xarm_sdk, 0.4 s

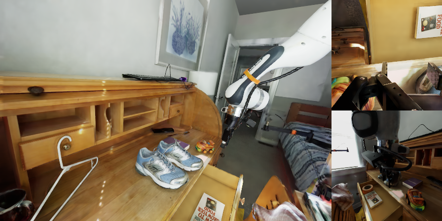R 426 -259 261, 8 19 -98, 8 98 19, 62. Camera 371 475 592, 50 -83 -25, -84 -54 10
arm.set_servo_cartesian([426.2, -258.5, 261.3, 168.8, 3.9, 174.6])
arm.set_gripper_position(597)

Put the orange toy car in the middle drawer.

arm.set_servo_cartesian([527.3, -367.0, 229.4, 179.4, 0.2, 221.2])
arm.set_gripper_position(600)
